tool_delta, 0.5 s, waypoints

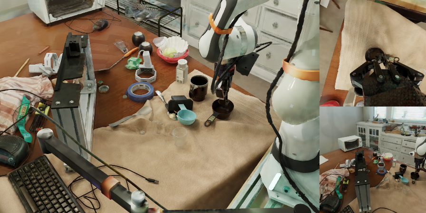R 237 862 1040, 7 99 -13, -46 -8 -89, 22. Camera 948, 0 65 76, 100 0 0

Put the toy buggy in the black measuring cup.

R497488495500498499478
